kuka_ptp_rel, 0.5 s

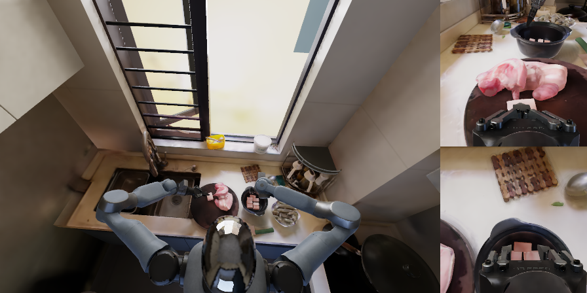R joints -143 -38 99 111 148 -23 63, 489 -192 321, 33 0 -95, 0 -100 1, 43. L joints 144 32 -75 -91 -67 -14 35, 464 124 280, 16 -81 -57, -98 -20 0, 0. Camera -56 25 1433, 64 4 -76, 8 -100 2

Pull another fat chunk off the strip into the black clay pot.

R: PTP_REL {A1 0.03, A2 -1.15, A3 0.27, A4 0.34, A5 0.67, A6 0.89, A7 0.79}
R: GRIP(44.4)
